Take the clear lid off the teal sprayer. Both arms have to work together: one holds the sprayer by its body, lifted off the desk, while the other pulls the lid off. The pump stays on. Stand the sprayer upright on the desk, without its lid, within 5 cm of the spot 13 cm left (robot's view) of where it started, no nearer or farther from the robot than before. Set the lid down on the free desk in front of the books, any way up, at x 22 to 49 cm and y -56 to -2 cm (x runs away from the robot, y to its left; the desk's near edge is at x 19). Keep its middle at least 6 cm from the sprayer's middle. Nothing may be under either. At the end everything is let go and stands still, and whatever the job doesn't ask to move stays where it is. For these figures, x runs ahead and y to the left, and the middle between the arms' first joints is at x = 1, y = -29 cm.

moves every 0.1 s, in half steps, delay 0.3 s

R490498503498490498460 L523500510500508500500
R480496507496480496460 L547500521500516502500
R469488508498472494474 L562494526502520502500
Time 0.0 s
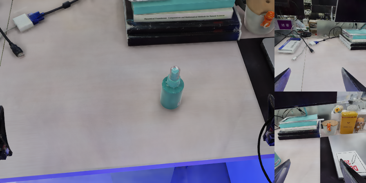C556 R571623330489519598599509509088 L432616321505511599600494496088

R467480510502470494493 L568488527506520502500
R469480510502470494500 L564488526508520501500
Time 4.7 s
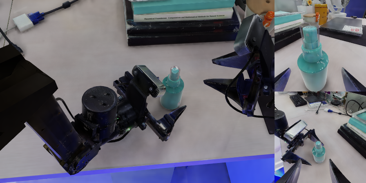C556 R533619340417543536541503591049 L520644347578519559560500420088

R495500512 L502506502500498500460
R501500508 L500502502500498500460
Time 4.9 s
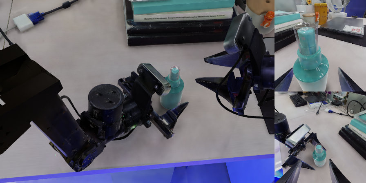C556 R530619341417543535540503591049 L522645348578519559560500420069

R503500508 L500500502500498500460
R503500508 L500500502500498500460
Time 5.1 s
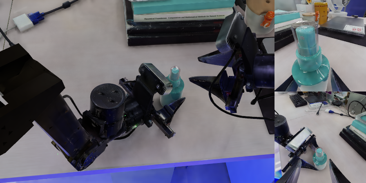C556 R528619342417543535540503591049 L522646349578519559560500420047

R503500508 L500500500498498500460
R502500504 L500482500
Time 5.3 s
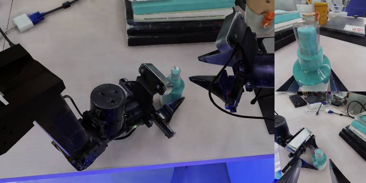C556 R528619342417543536541503591049 L522646349578519559560500420045

L500470500
L500464500
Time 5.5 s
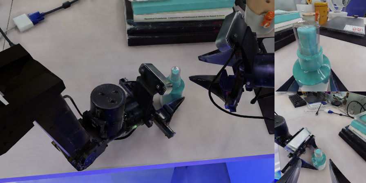C556 R528619342418544536541502591049 L522646349578519559560500420045

L502462502
L500466502
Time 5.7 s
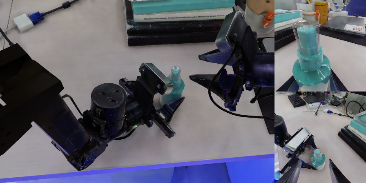C556 R528619343418544537542502591049 L522645348578522559561500421045

L500470502
L500470500
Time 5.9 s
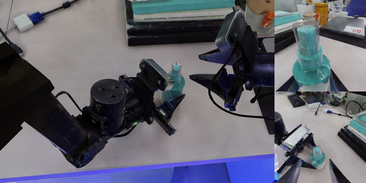C556 R528619343418544537542502591049 L522642349578521559561500421045

L500472500
L502472502
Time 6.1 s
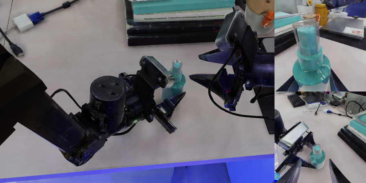C556 R528619343418544537542502591049 L522640349578522559561500421045

L502472502
L502476502
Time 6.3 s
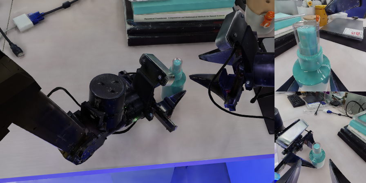C556 R528619343418544537542502591049 L522639348577522559561500421045

L502480502
L502484502
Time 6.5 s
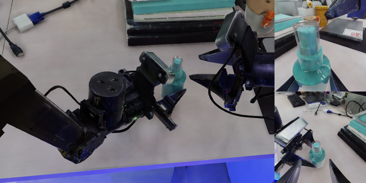C556 R528619343418544537542502591049 L522638348577522559561500421045

L502484502
L502484502
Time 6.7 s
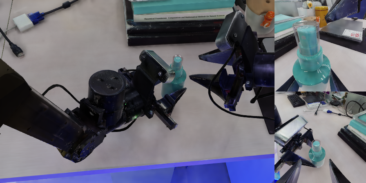C556 R528619343418544537542502591049 L522637348577522559561500421045

L502484502
L502486502
L502490502
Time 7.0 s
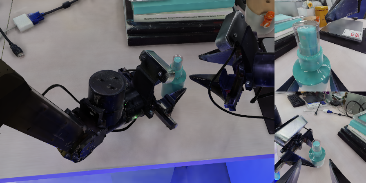C556 R528619343418544537542502591049 L522637348577522559561500421045

L502494500
L500496500
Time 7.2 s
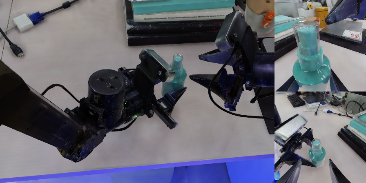C556 R528619343418544537542502591049 L522636349577522559561500421045

hold
hold
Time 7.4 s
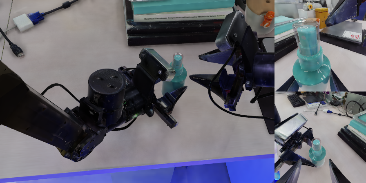C556 R528619343418544537542502591049 L522636349578521560561500421045

hold
hold
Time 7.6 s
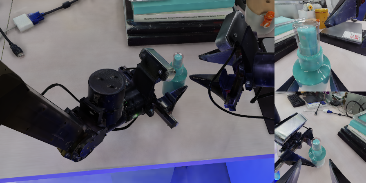C556 R528619343418544537542502591049 L522635349578520560561500421045

R473498514
R446496526
R452496525
R469496520
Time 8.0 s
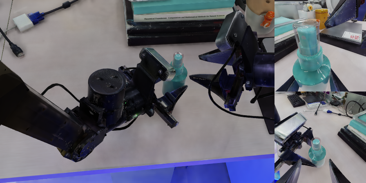C556 R527619343418544537542502591049 L522635349578520560561500421045

R475496516
R479496513500500500486
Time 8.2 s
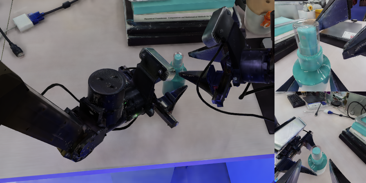C556 R521619345418544536541502591049 L522635349578520560561500421045

R485498509500500500486
R493498508500502500460
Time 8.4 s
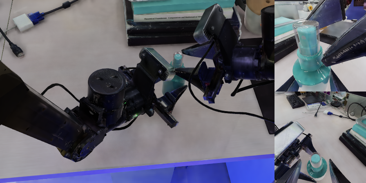C556 R519619347418544537542502591049 L522635349578520560561500421045

R496498504500500500464
R498498504502500500478
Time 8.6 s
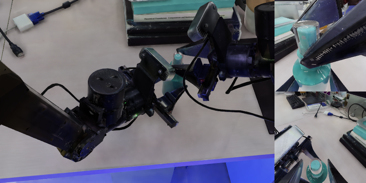C556 R517619348418544537542502591037 L522635349578520560561500421045

R498498502500500500482
R498498502500500500482
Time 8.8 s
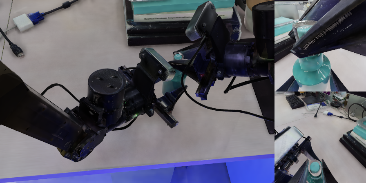C556 R517619348418544537542502590021 L522635349578520560561500421045

R498498502500500500482
R498490502
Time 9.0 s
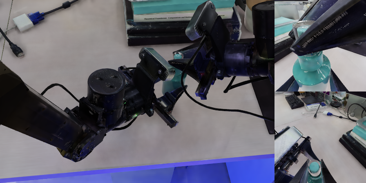C556 R517619348419544537543502590020 L522635349578520560561500421045

R498482500
R498470500
R500458500
R500450500 L500506498
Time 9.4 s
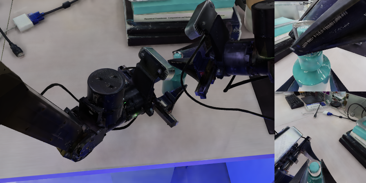C556 R517618348419545537543503590020 L522634349578520560561499421045

R498446498 L502504498
R498464498 L502504498
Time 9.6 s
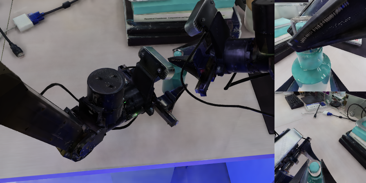C556 R517615348419545537543503590020 L522634349577519560561500421046

R500482498 L502504498
R498490498 L500506496
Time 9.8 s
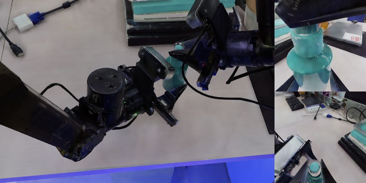C556 R517612348419545537543503590020 L522634349577519560562499421046

R498490498 L500506498
R498488500 L500504498
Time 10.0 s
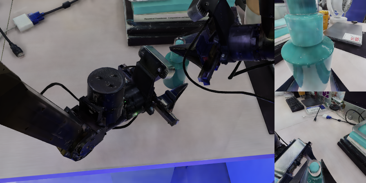C556 R517610348419546537543503590020 L522634349578519560561500421046

R498488500 L500504498
R498488500 L500504498
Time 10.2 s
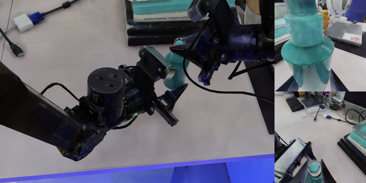C556 R517610348419546537543503590020 L522634349578519560561499421046

R498490500 L500504498
R498490500 L498504500
R498490500 L498504500
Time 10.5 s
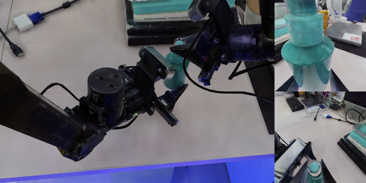C556 R517610348419546537543503590020 L522634349578519560561499421046

R496492500
hold
R498506500 L502496500
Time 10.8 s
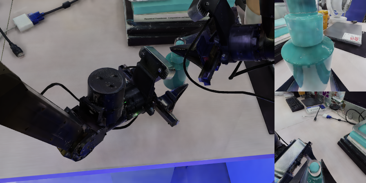C556 R517609348419545537543503590020 L522634349578520560561500421046

R500506498 L504494498
R500506498 L504494498
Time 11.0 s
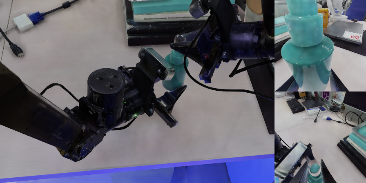C556 R517608348419544538543502590020 L522635349577521560562499421046

R500508498 L504494498
R500506498 L504494498
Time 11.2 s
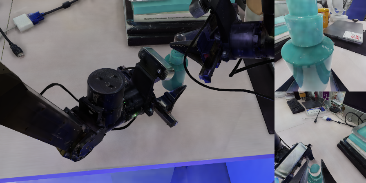C556 R517608349418544538543502590020 L521635349577521560562499421046

R500506498 L504494498
R500506498 L504494498
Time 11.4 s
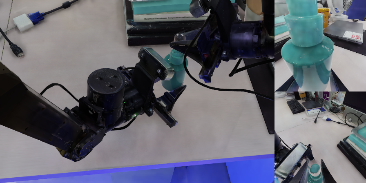C556 R517608348418544538543502590020 L521635349577521560562499421046

R502506498 L504494498
R502506500 L502496498
R502504500 L502496500
L502496500
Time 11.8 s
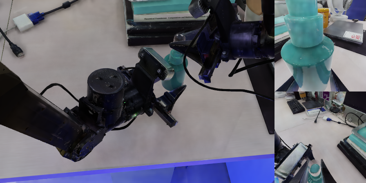C556 R517608348418544537542502590020 L522635349577521560562500421046

L502496498
L502496500
R502500500 L502496500
R500494502
R500492502
R500488502
R500490502
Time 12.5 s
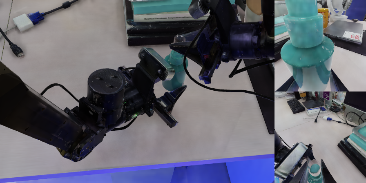C556 R517608348418545537543503590020 L522635349577521560561499421046

R500492502
R500492502
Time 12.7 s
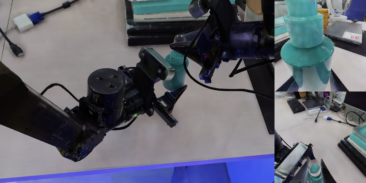C556 R517608348419545537543503590020 L522635349578520560561500421046

R500492502
R500492502
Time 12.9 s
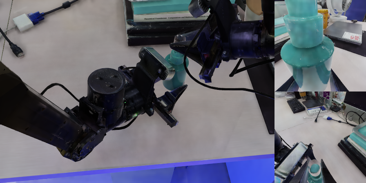C556 R517608348419545537543503590020 L522635349578520560561500421046

R500492502
R500494502
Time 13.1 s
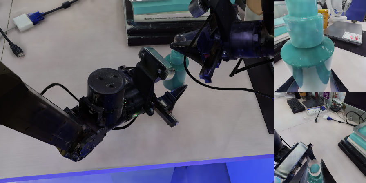C556 R517608348419545537543503590020 L522635349578520560561500421046

R500496502 L498504500
R500496502 L498504500
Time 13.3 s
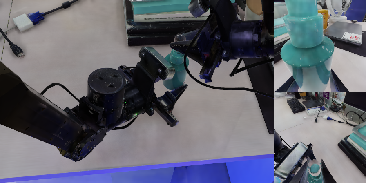C556 R517607348419545537543503590020 L522634349578520560561500421046

R500496502 L498504500
hold
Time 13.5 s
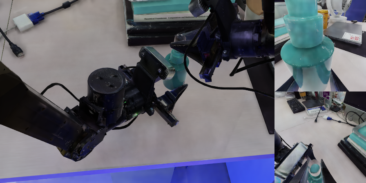C556 R517607348419545537543503590020 L522634349578520560561499421046

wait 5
R500490500
R500484500
R502478500 L502496500
R502482496494500498490 L496496506
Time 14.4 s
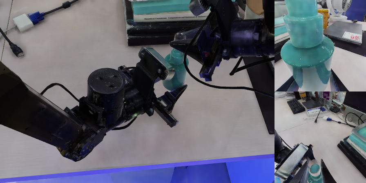C556 R517606348418544537542502591020 L522635349577521560561499421046

R505498492492500495490 L491498511502494498490
R505512492492500495490 L493498510502494498490
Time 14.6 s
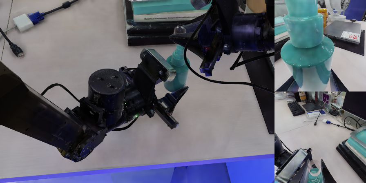C556 R516601349418542539542500591020 L523635347579521557559499419046

R505520492492500495490 L495498508
R503518492492500497490 L498500504
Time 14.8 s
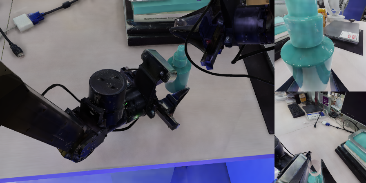C556 R516599350418541539542500591020 L523635348579520558559500419046

R503518492492500497490
R503518492492500497490
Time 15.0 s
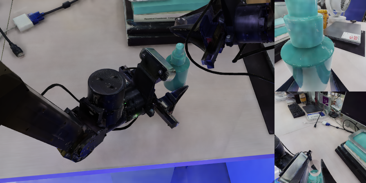C556 R516599349418542539542500591020 L522635348578519559561500420046

R502516494494500498490
R502510496
